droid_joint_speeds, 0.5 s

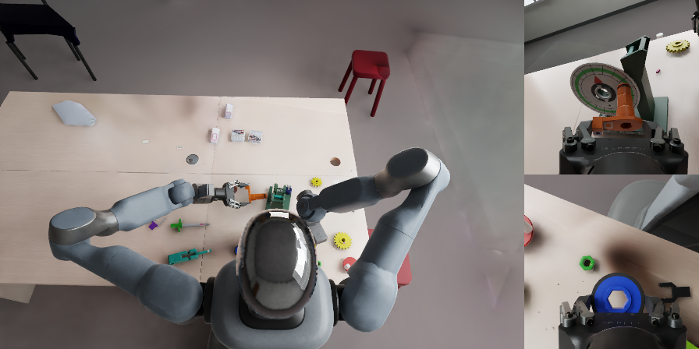R joints 57 63 -118 122 -17 28 -35, 249 -144 58, -20 -2 -98, -36 93 6, 72. L joints -30 -25 89 -106 -44 -9 22, 458 78 141, 28 -79 -54, -94 -10 -34, 68. Camera -116 27 1247, 52 0 -85, 2 -100 1

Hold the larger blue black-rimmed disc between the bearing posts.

[0.23, -0.49, -0.04, 0.00, -0.58, 0.33, 0.41, 0.71, 0.01, -0.38, -0.15, 0.50, -0.18, 0.09, 0.57, 0.74]
